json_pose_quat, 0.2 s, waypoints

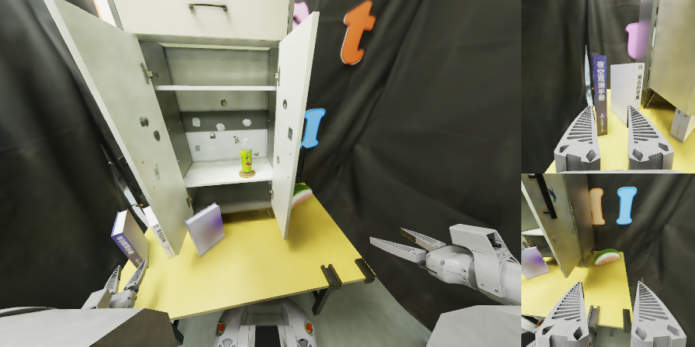R 194 -400 343, 84 22 -49, 25 -97 1, 119. L 209 545 142, 93 34 -13, 34 -94 0, 79. Base. Camera -115 24 765, 86 0 -51, 0 -100 0
{"right": {"position": [0.194, -0.400, 0.343], "rotation": [0.062, -0.856, -0.112, -0.501], "gripper": 0.119}, "left": {"position": [0.209, 0.545, 0.142], "rotation": [0.114, -0.741, -0.132, -0.648], "gripper": 0.079}, "base": [0.000, 0.000, 0.000]}

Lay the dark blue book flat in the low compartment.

{"right": {"rotation": [0.061, -0.856, -0.112, -0.501]}, "left": {"position": [0.212, 0.547, 0.138], "rotation": [0.113, -0.740, -0.132, -0.650], "gripper": 0.080}}
